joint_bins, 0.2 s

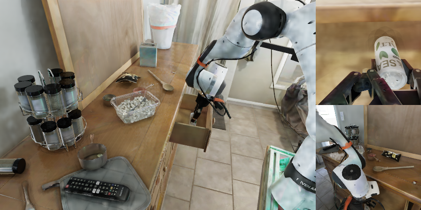R joints -31 42 -5 -116 49 161 -93, 476 -360 -166, 23 6 -97, -23 97 1, 41. Camera 235 601 516, 37 -76 -53, -88 -47 5

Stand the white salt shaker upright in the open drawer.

126 132 130 131 129 130 126 3
